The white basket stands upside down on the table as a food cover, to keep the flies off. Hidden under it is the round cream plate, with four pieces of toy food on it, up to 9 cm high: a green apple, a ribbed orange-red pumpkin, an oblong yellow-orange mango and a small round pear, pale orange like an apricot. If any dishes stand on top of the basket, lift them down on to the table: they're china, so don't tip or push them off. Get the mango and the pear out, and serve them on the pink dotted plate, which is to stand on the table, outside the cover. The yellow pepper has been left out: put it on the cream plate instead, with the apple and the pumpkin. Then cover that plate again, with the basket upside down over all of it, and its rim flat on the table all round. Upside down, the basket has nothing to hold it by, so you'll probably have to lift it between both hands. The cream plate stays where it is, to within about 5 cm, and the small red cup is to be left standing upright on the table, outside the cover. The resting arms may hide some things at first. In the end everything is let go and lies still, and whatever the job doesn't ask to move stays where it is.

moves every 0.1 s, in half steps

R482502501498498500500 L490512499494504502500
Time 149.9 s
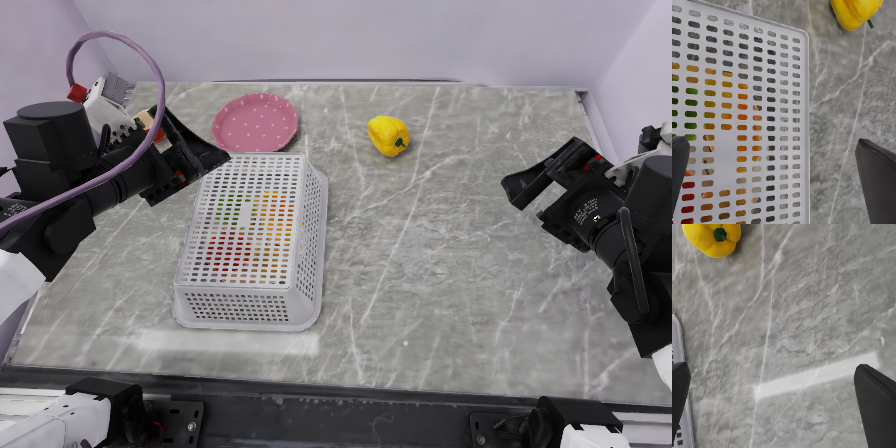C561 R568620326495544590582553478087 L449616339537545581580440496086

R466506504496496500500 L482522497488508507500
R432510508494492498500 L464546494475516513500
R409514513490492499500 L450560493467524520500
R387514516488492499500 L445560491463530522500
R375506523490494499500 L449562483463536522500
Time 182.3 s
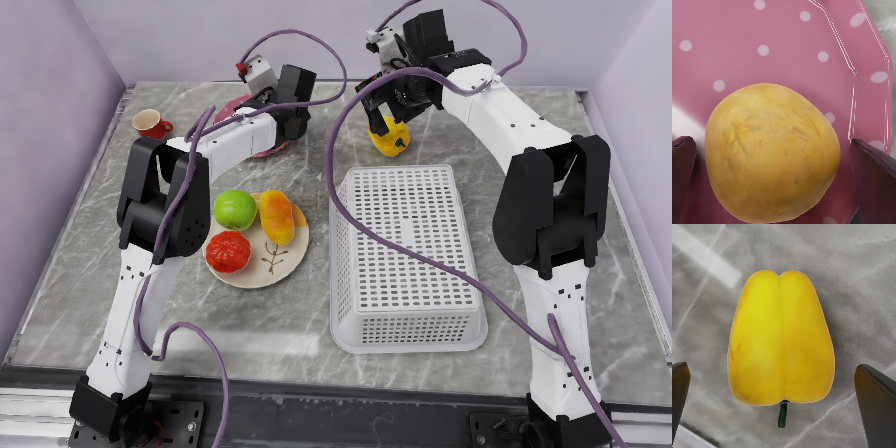C561 R524649394461573557580496560087 L460665406457551575581485556082

L498470496500500500505
L496452496
L492420492
L487384491
L491362478504502498500
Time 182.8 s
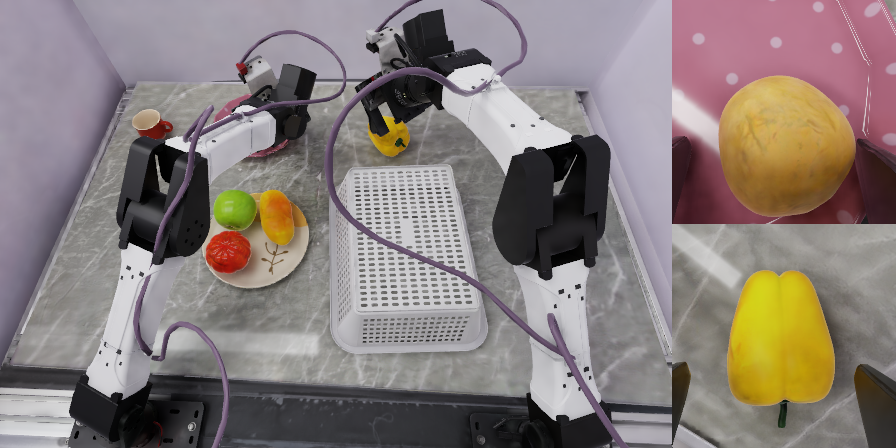C561 R524649394461573557580496560087 L459664404456554572582489557085

L494344466506502496500
L506352430506506494500
L514380395500510494500
L524416358492514494500
L542430345490516493500
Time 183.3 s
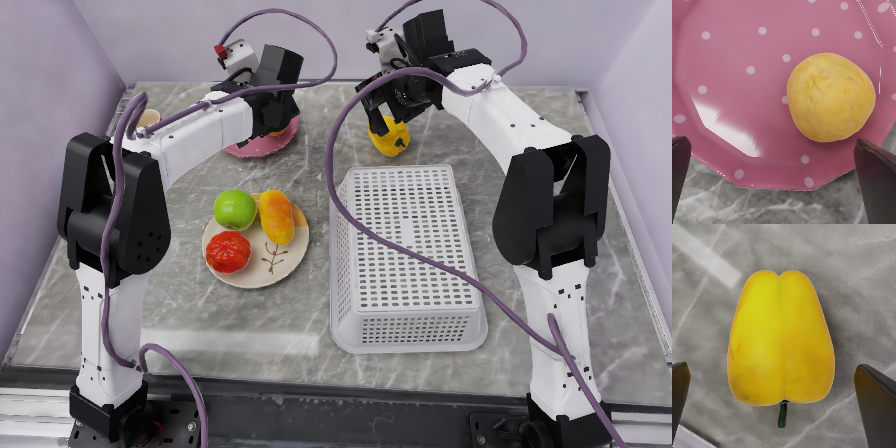C561 R524649394461573557580496560087 L456648390459556572584491554085

L553434337489518491500
L551434333491516488500
L543436331491514488500
L535440330489512489500
L531462334487512489500
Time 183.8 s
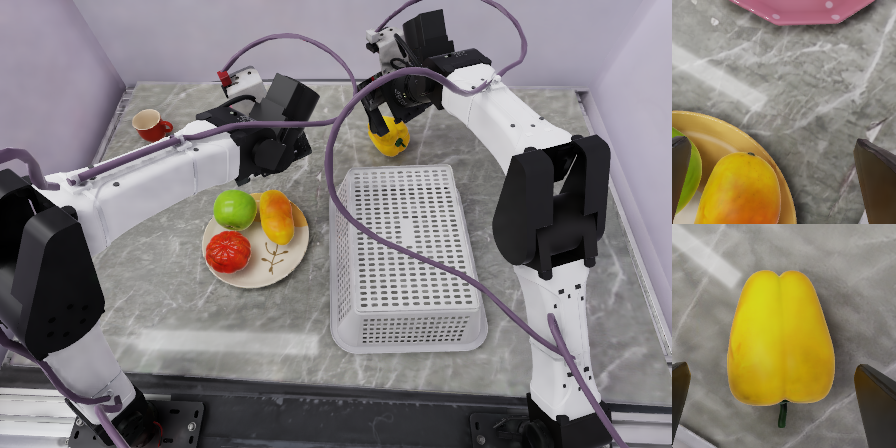C561 R524649394461573557580496560087 L465640360470563572589492544085

L527486336485512491500
L520522357484510493494
L515544377484508493494
L509544413490504493493
L507536438494502492500
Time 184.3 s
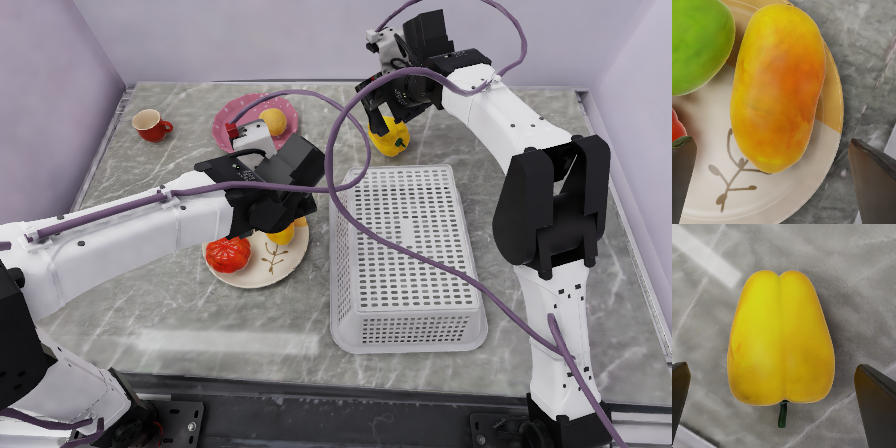C561 R524649394461573557580496560087 L468647336476571566593497537078

L508508467499500490500
L511486485505500488500
L512474495507498488500
L510474495507498490500
L508476494508498492500
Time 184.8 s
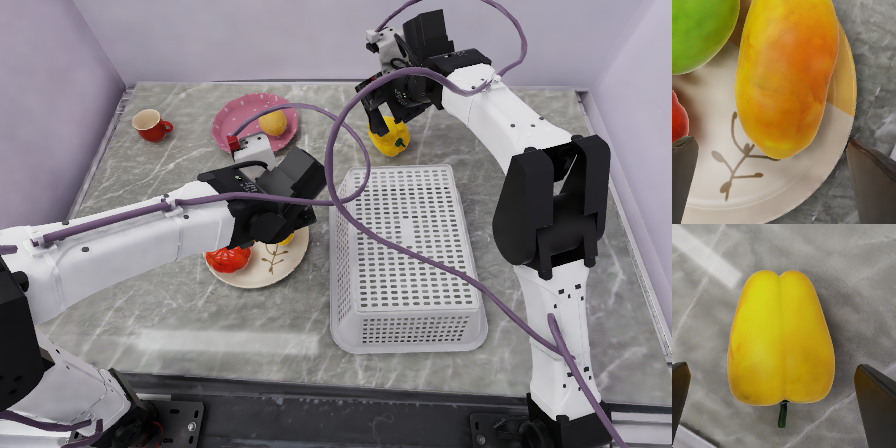C561 R524649394461573557580496560087 L469650334477572565593496537077

L508476494508498492500
L506480494506500494500
L504486496
hold
L498506498
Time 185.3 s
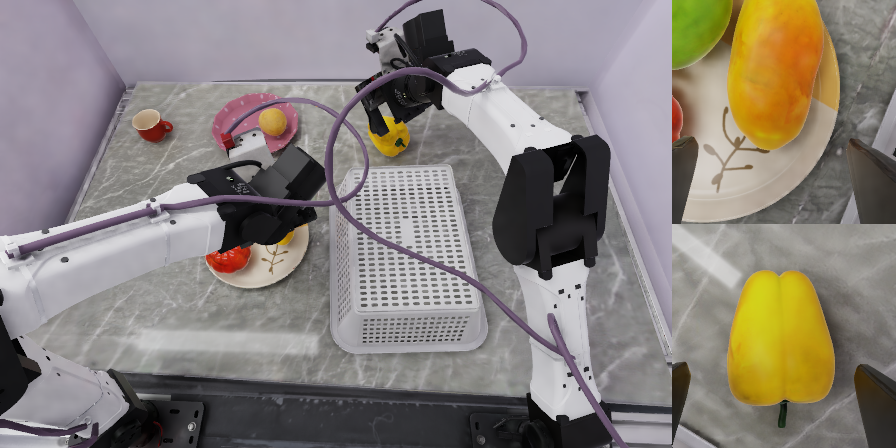C561 R524649394461573557580496560087 L470646334480571567592491537077

L498506498
L498506500
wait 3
R502514502502496498500 L496518508494502500500
R502528502504494496500 L495536514490504499500
R502550504504492496500 L493560524488504497500
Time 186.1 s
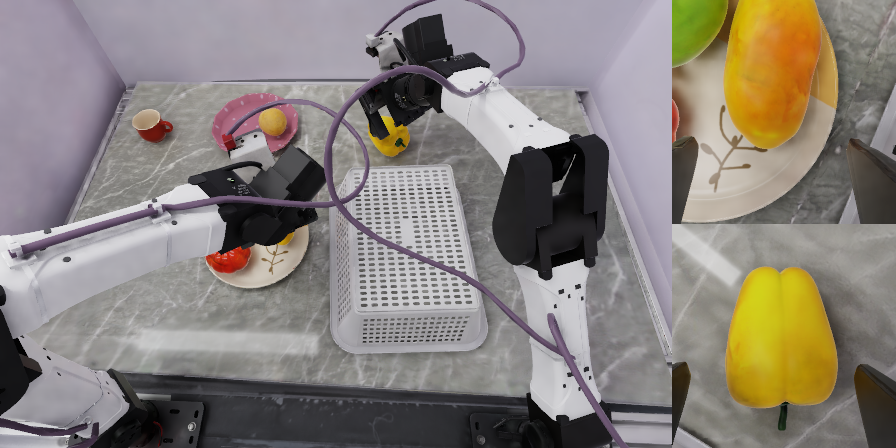C561 R525653393462573556580496560087 L470648334481572567593491537077

R502562506506492496500 L492582531486506497500
R501556514508494498500 L494586532490504499500
R499556516508494500500 L500578532494506498500
R499544518508496500500 L506558530498506496500
R499538514506496500500 L506544528500504496500
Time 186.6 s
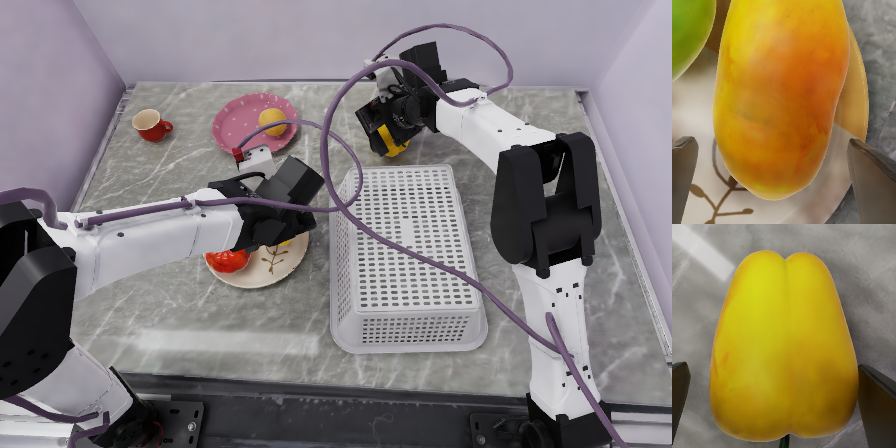C561 R525663393462574556578493562087 L469662337481576563593493536077

R501524512 L501526524
R499514510 L501516516
R500506508 L499512510
R500506506 L496510506
R500508504 L494512504
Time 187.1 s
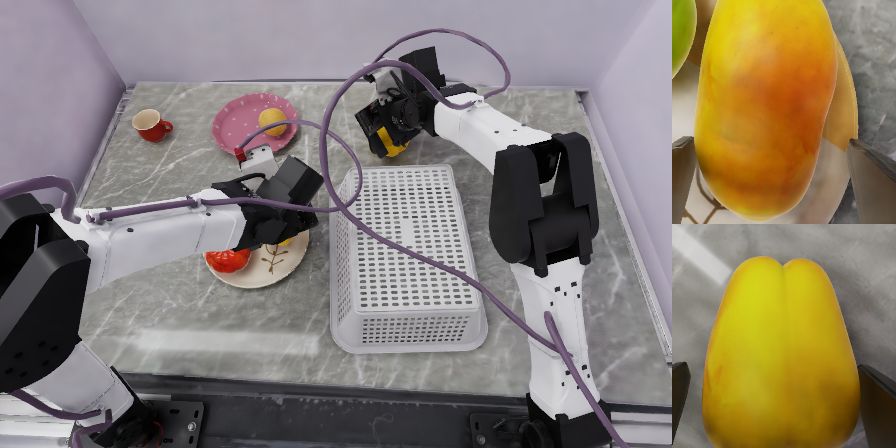C561 R525665394461573557578492563087 L469663339483575564593491536077

R500508504 L494512504
R502508502 L494512504
R502506502 L496508502
hold
hold
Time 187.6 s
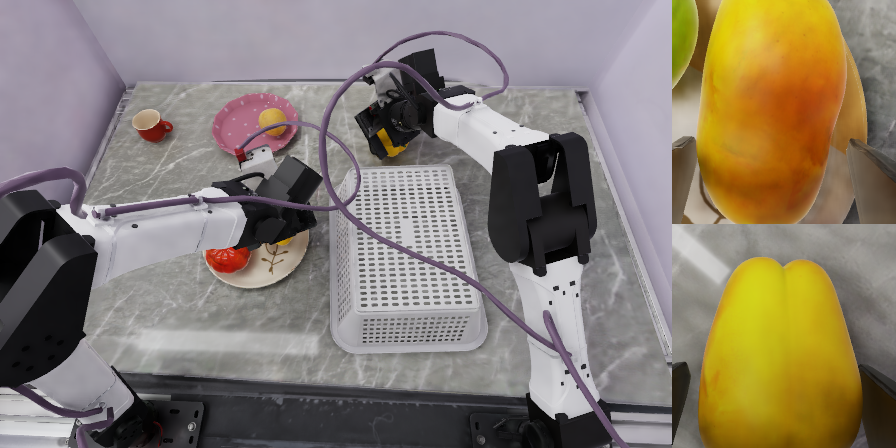C561 R525666394461573556577492563087 L469665340483576563593492535077

hold
hold
hold
hold
hold
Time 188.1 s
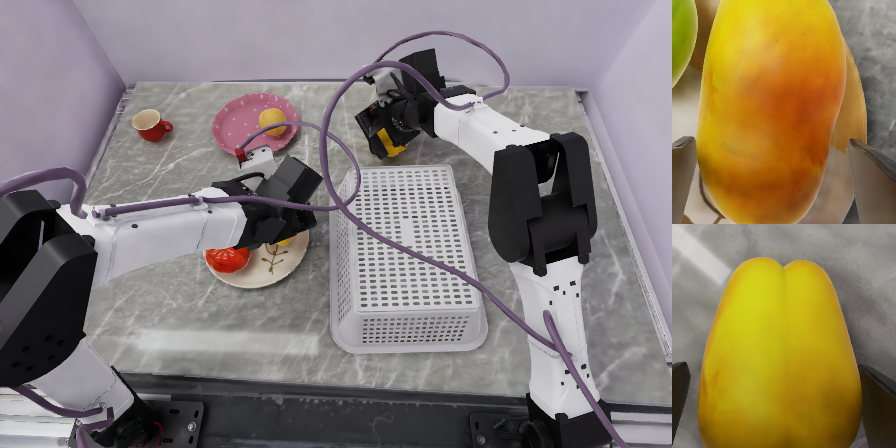C561 R525666394461573556577492563087 L469665340483576563593492535077

hold
hold
R498500500500502502460 L498500500502500500460
R500502500500502502460 L496500498502500500460
R500500500500502502465 L496500498502500500464
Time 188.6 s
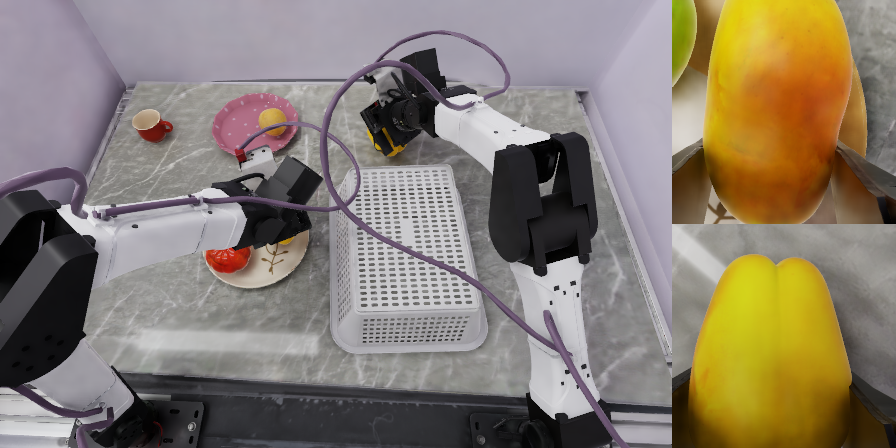C561 R525666395461572557577492563064 L469665340483576563593492535057

R500502498500500502479 L496498498502500500474
R500500498500500500479 L496496498500500500475
R500500498500500500479 L496494498500500500475
R500480498 L498474498
R500462498 L500454498
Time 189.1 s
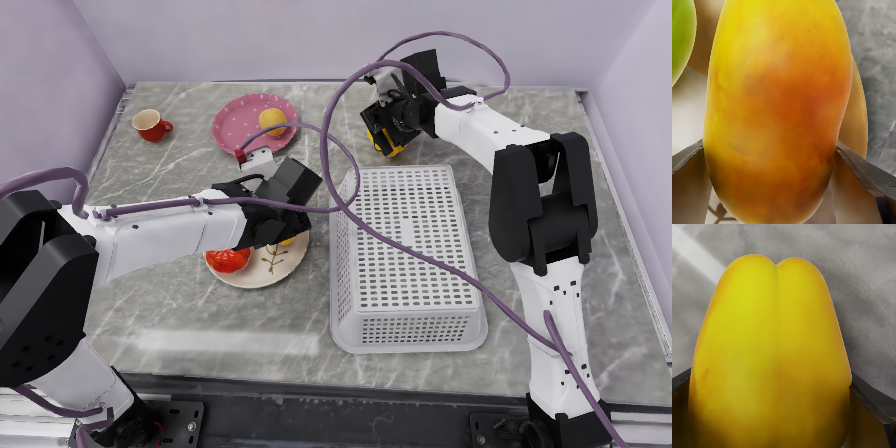C561 R525666395461572557577492563064 L469665340483576563593492535056

R500430498 L502420498
R500398498 L506388500
R500388502 L510384505
R500392500 L508398500
R504424492 L502438492
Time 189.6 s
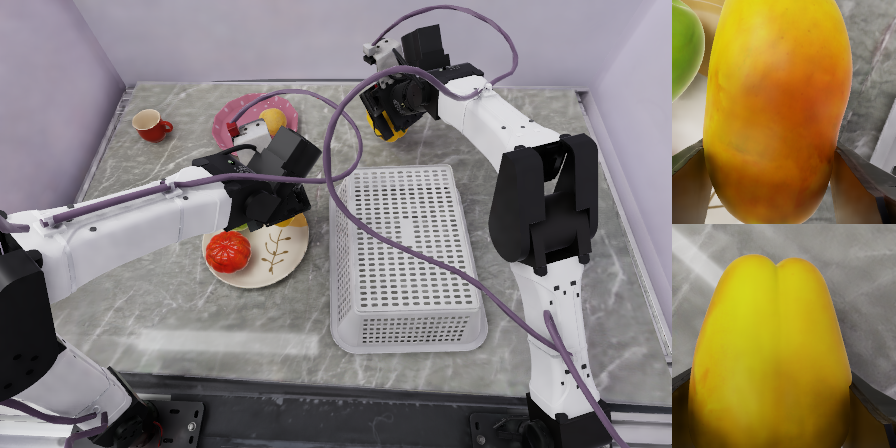C561 R524655396460572557577492563064 L470650341484575564593490535056

R505448486 L497470488
R503462486 L497482490
R503460490 L502480496
R502456496 L504478500
R502456496 L506478502
